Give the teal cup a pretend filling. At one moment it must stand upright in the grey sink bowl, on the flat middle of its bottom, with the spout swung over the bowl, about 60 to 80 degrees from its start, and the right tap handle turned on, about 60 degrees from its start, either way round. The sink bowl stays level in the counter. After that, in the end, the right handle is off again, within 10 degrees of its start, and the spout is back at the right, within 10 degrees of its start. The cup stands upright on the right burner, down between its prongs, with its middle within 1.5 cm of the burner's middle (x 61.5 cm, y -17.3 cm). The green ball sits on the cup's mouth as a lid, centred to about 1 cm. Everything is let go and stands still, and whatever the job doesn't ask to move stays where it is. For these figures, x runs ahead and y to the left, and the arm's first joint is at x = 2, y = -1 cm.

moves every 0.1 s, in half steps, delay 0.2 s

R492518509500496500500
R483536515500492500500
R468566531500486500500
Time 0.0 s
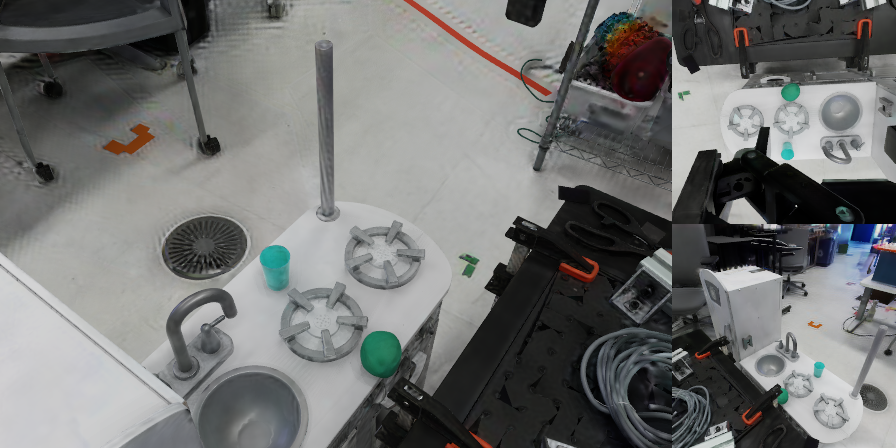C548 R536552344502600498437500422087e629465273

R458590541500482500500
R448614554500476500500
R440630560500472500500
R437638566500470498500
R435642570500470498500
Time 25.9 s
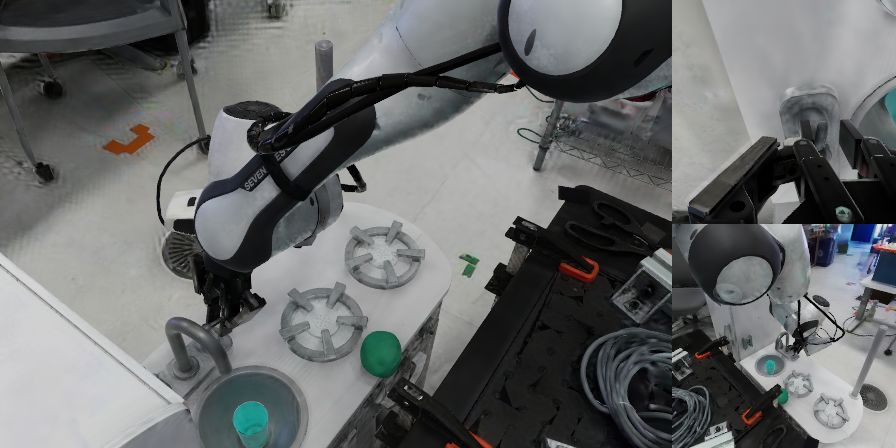C548 R457691371480595477572499431030e551553346

R513438519
R520404516
R524368488503504494485e508348510
R530346459504508489485e503312494
R528342422505516483476
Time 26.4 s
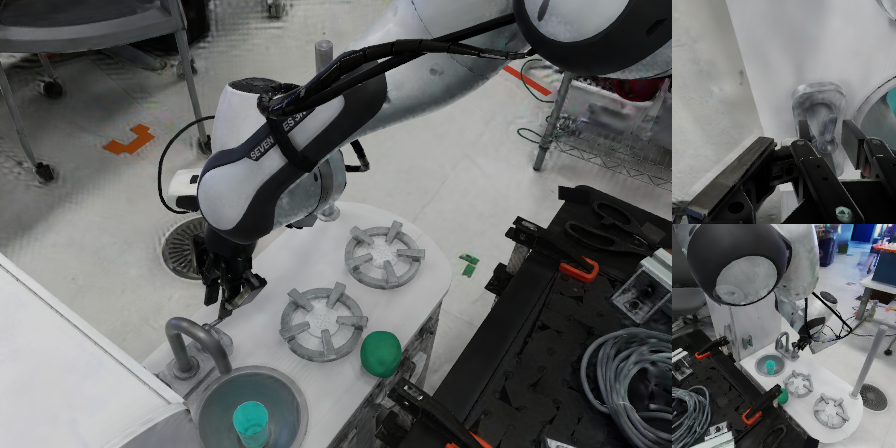C548 R457682376477594476572500431027e553546348

R530348400507522481486
R522386378510526479485
R512420366512528480493
R502464362513528482500
R492492366513528484500
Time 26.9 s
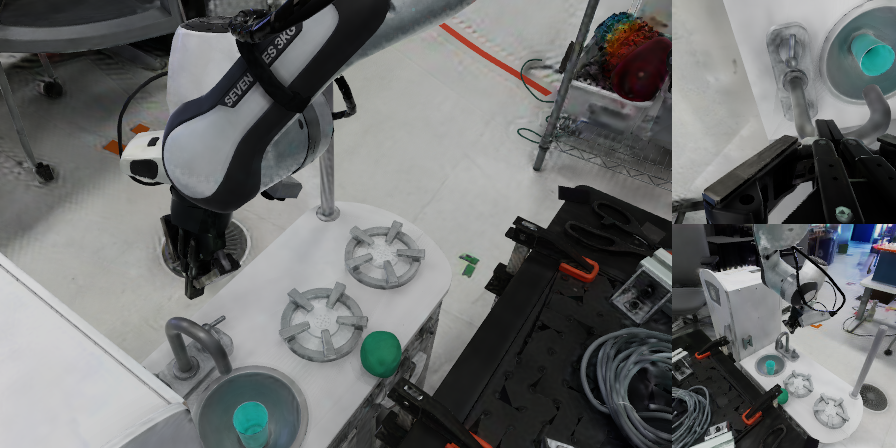C548 R454660361483596479568495427001e551525344

R496532408512524490500
R503560450509520494500
R518570501509518497500
R527576533506516499500
R536558557506520499500
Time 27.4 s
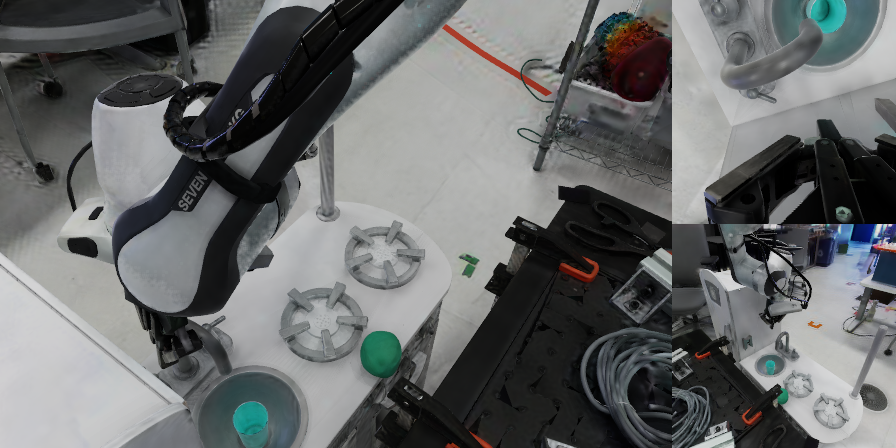C548 R452662338491598485561493421000e542518330

R539534568509522497500
R538514574511526496500
R535502577511528494500
R526496580514530492500
R520492583514530492500
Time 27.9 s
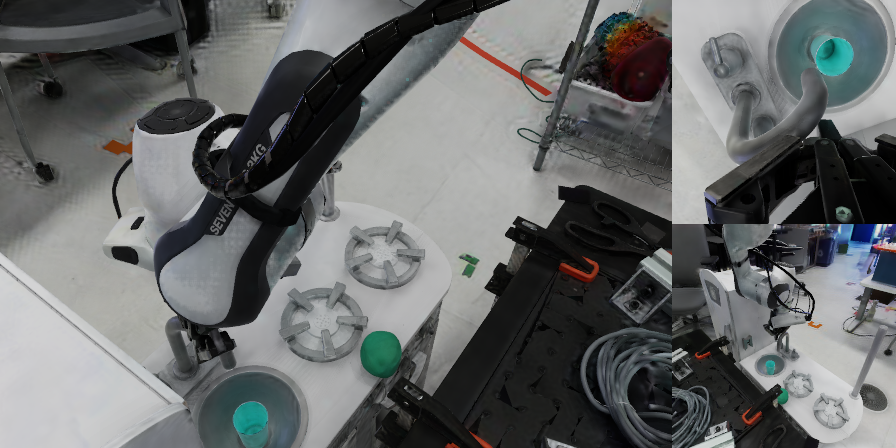C548 R460671347494599489554494416000e541522331

R509490575514528492500
R501490563512526490500
R497492550512524492500
R493496541509522494500
R493500527507518495500
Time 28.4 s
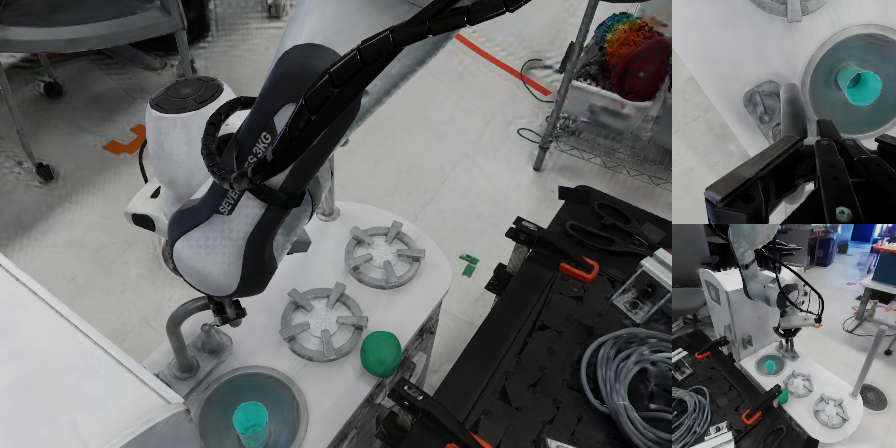C548 R463670361499600497542498409000e541523330

R495504517505514497500
R501504496502512498500
R508504479502512498500
R522504445502514498514
R536502415502518500506
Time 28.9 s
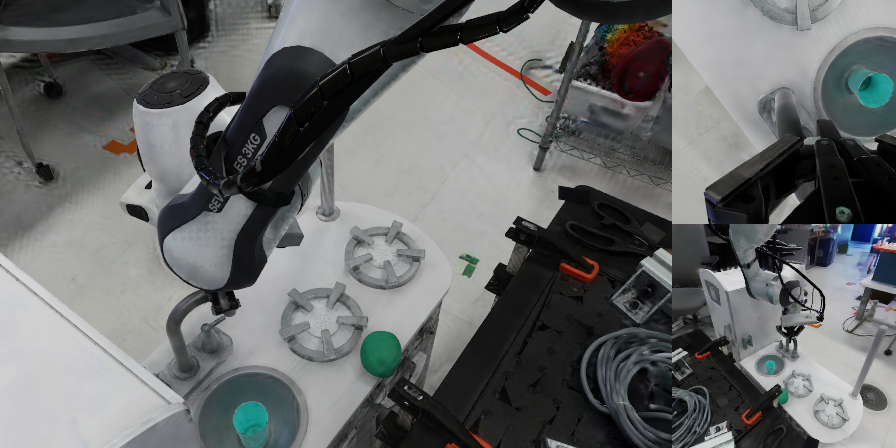C548 R463670363500600499538499407000e539523328

R547514395504520501520
R555520386504522503512
R549550417506522503540
R539578452506524503534
R527588487506522503540
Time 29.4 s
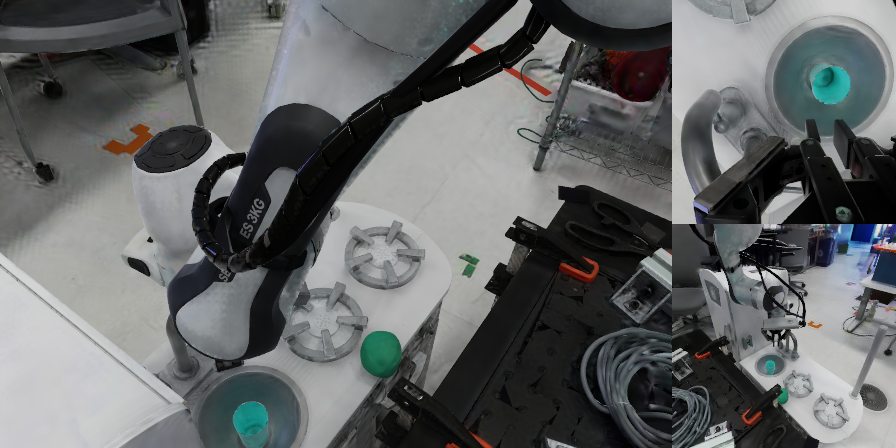C548 R467677343502600498532497405026e536524322

R515596509506520503535
R503580517505516505533
R492562521505514505525
R486536520505512507516
R484518520507512507507
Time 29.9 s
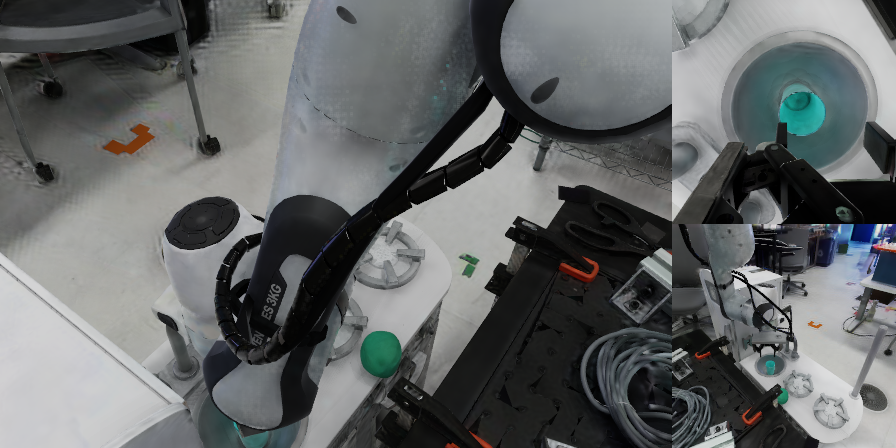C548 R473690338503600498526497403066e533530320

R485506518507510507500
R489502518505510505500
R491502517505508505500
R493502515505508505500
R496504513506506503500
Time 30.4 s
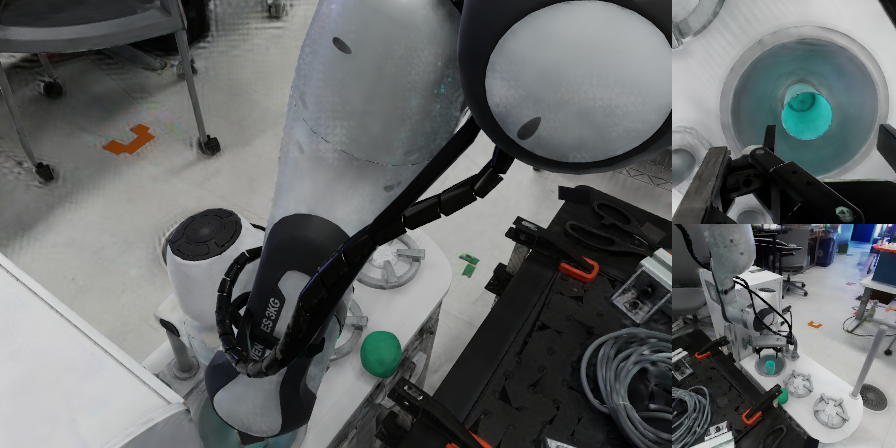C548 R472693339502600498524497403078e533534320

R497504508504504503500
hold
hold
hold
hold
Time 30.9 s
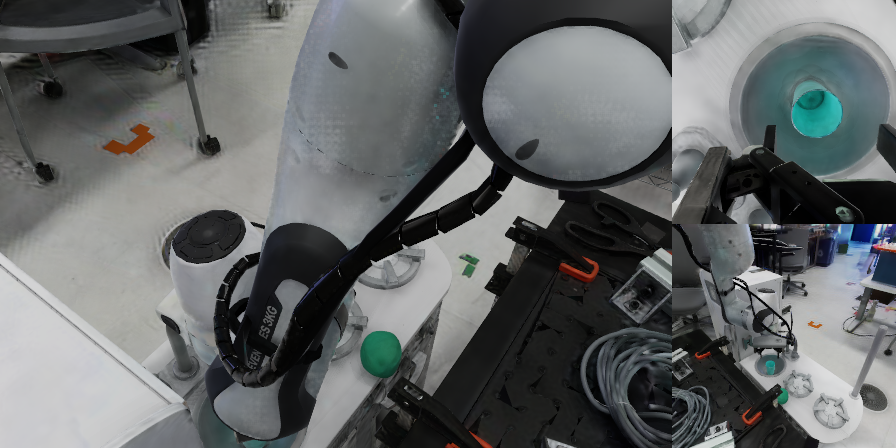C548 R471694341500600500521500402078e532535318

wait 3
R502514498
R500528498
R500550498
R498568500
R496578501
R493582503
R489568504
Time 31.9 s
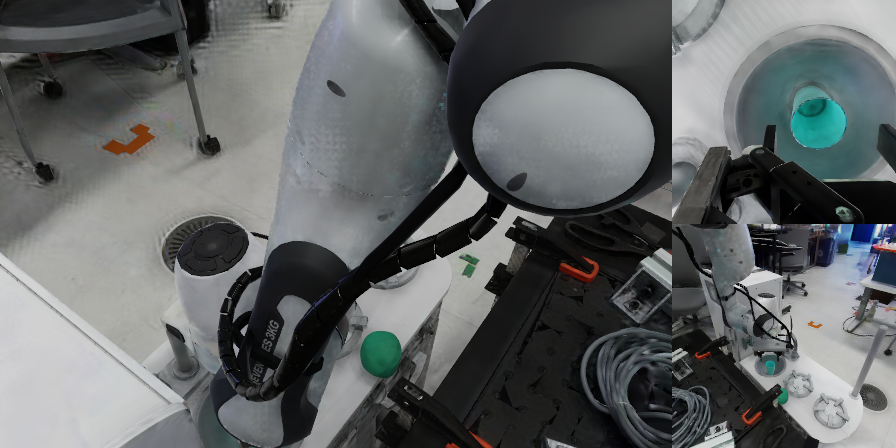C548 R472700341501600500521500402078e532540318

R489554504
R487532504
R489516504
R491508504500500500460
R493504503500500500460
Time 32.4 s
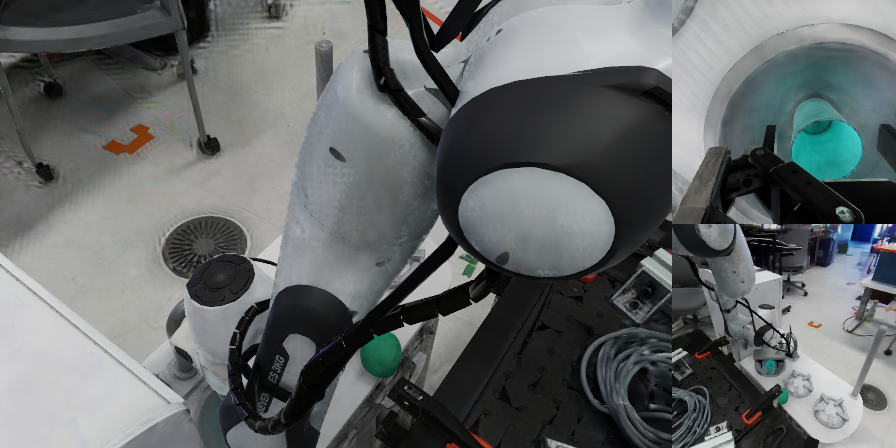C548 R471710340501600500521500402078e532551318

R495502503500500500460
R498502502500500500460
R500502500498500500460
R500502500498500500460
R500502500498500498460
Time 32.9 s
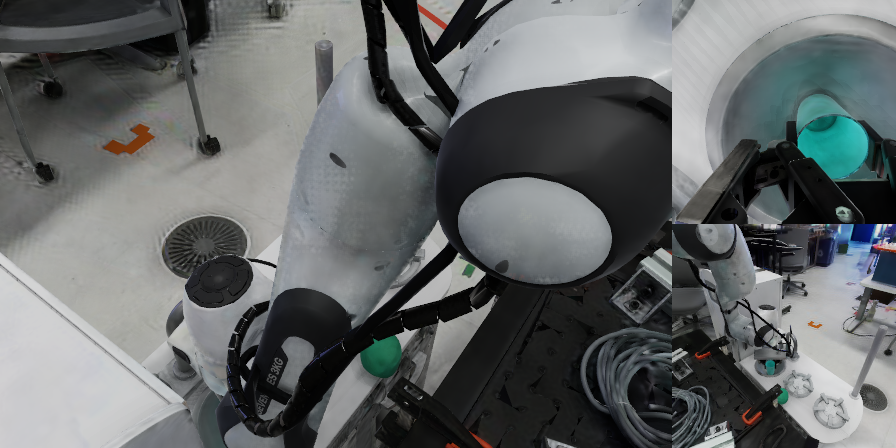C548 R470711341500600500521500402048e532552318

R500502500498500498460
R502484500498502498490
R502466498
R504424499498506498490
R504382499498508498490
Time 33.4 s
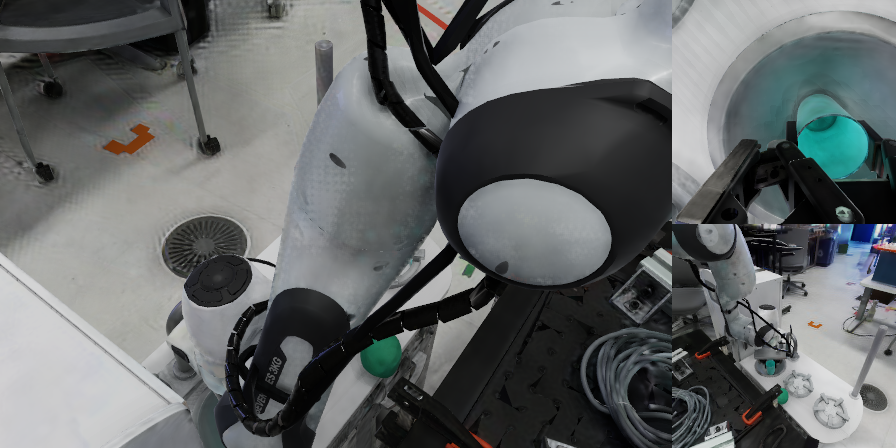C548 R470710341500600500521500402048e532550318

R511342496498510498490
R520316491499512496490
R552328515499512494490
R582348541497514491490
R612394575497514491490
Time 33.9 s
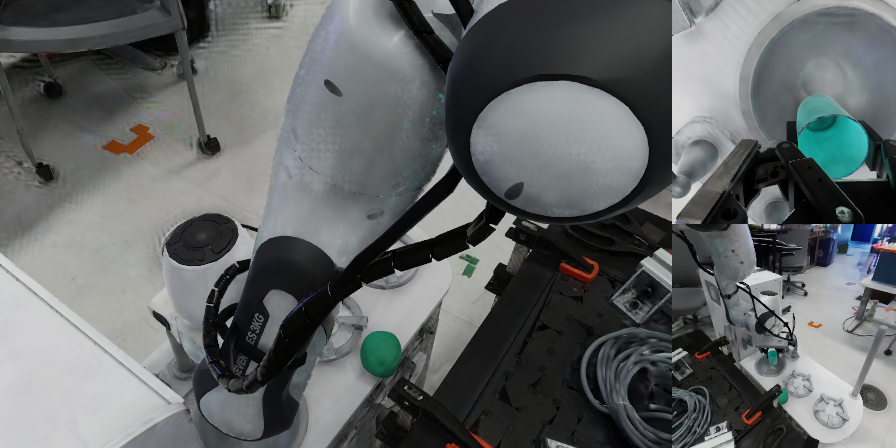C548 R465694344497600501516502401048e532539319

R629434598497514491490
R635460610495510493490
R628474611497508495490e560454582
R619476609496508497490
R607474607498506500490
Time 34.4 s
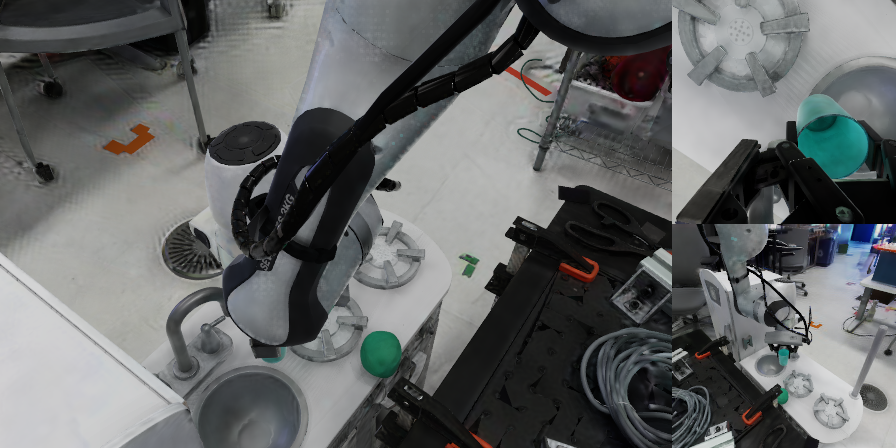C548 R480681362500600501507501400048e539523327

R599472603498506502490
R595472603498504502490
R593472602498504502490
R591474604498504502490
R587476605498504502490
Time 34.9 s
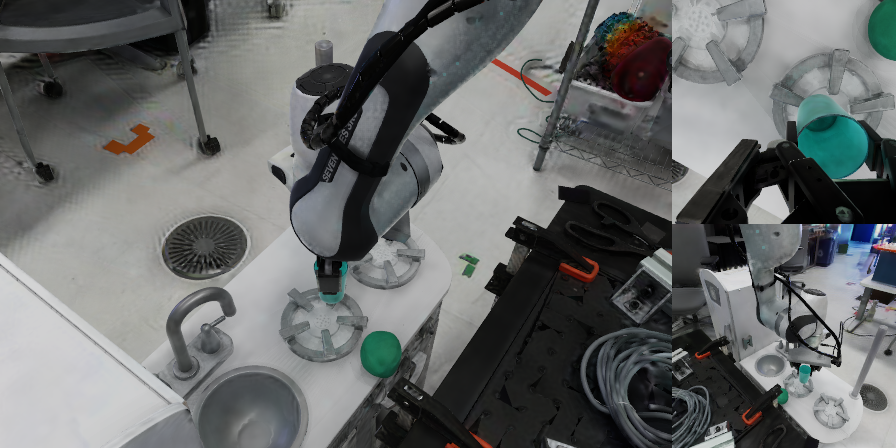C548 R502680389501600501497501400048e550522342

R584478607498504502490
R574486595496502499490
R564498585496502499490
R536520549
R513542521
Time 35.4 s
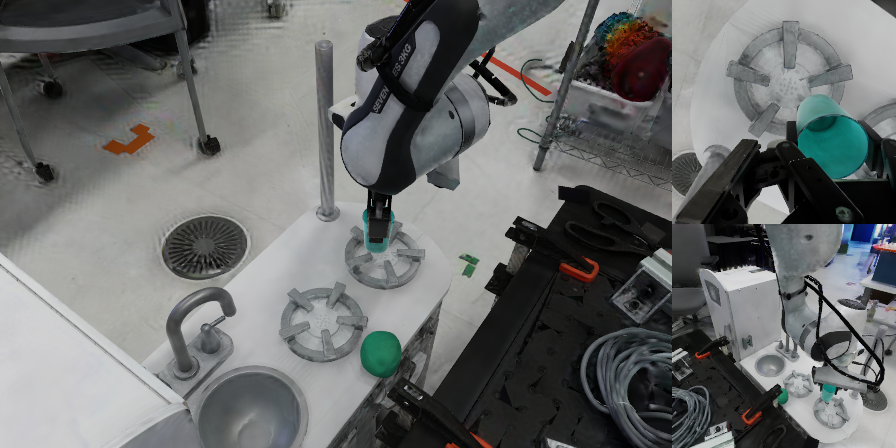C548 R520678411500600501491501400048e560524352

R496550497
R490548490
R489532494
R492514499
R494502501
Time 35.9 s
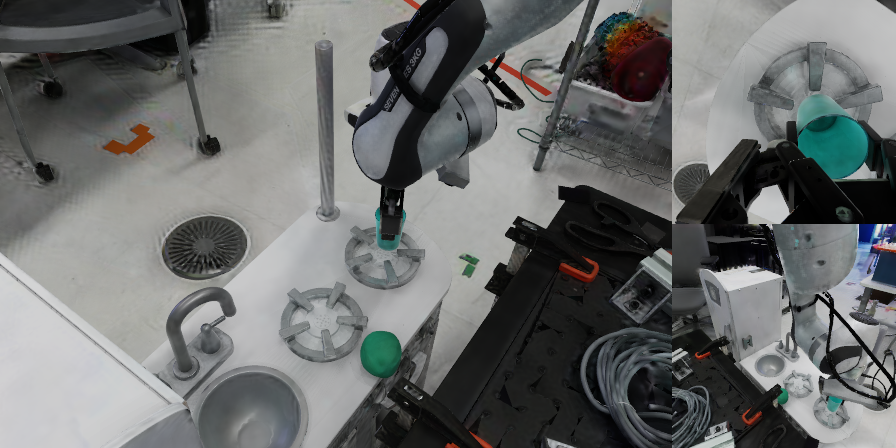C548 R522685414501600500490500401048e563529355

R494494501
R496494499
R496494497
R499496496
R501496496
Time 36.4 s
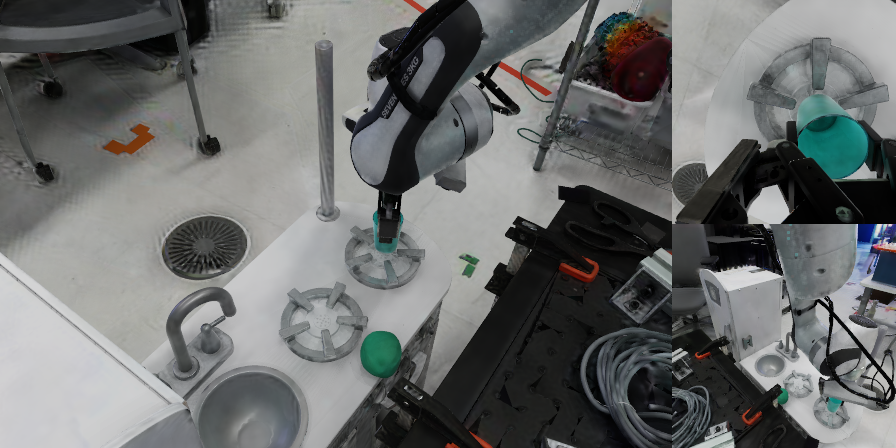C548 R521686414500600500491500400048e563531356

R501496496
R502496498
R502496498
R502496498
R501496496
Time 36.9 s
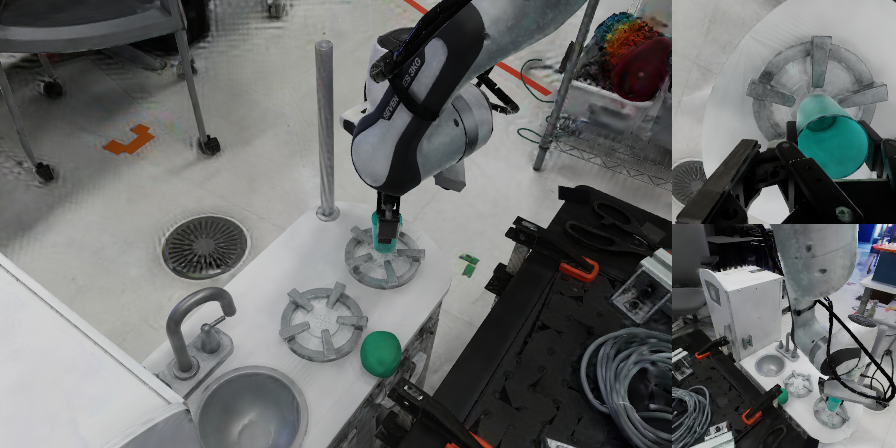C548 R521686414500600500493500400048e563531356

R500496498
R500496498
R500496498
R500496498
R498500502
R495506503
R495512503
R495516505
R495522503
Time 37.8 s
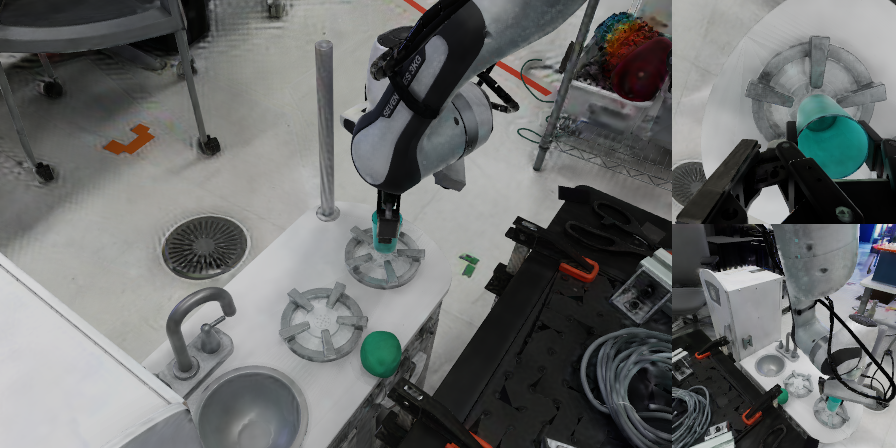C548 R521686414501600500492500400048e563531356

R495528503
R495528503
R495526503
R495522505
R495520507
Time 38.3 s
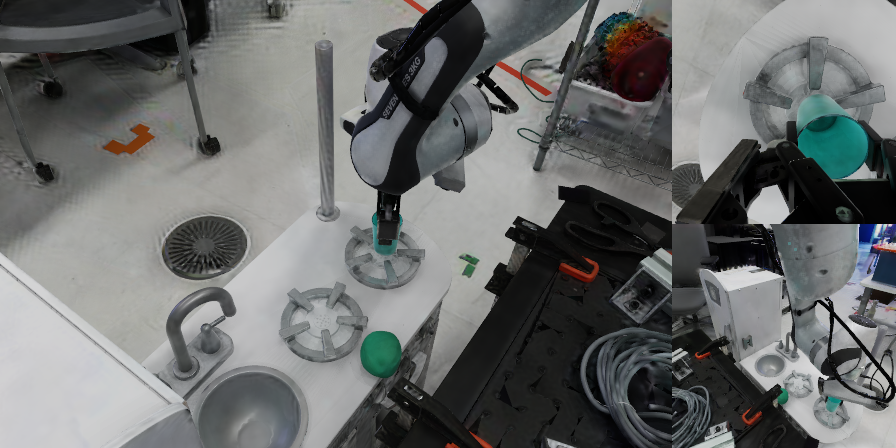C548 R521687413501600499492499400048e563532356

R495518507
R495518507
R495518505
R495514505
R495508505
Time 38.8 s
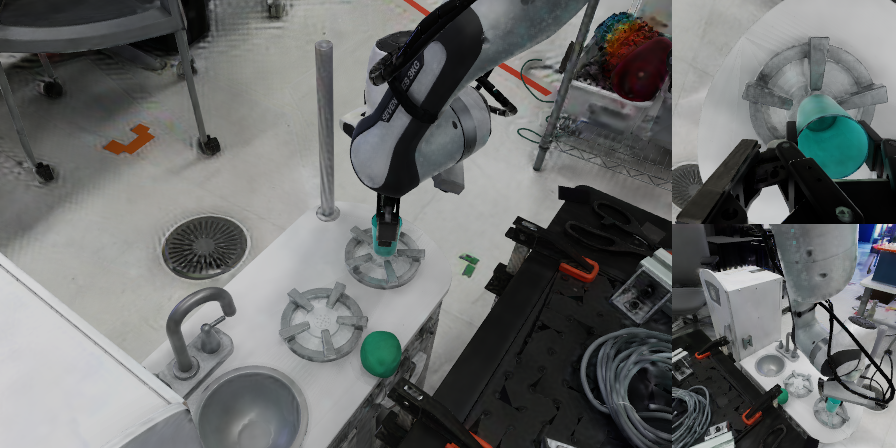C548 R521689414501600499492499400048e563533356

R497502504
R498498502
R500496502
R502496500
R502496500
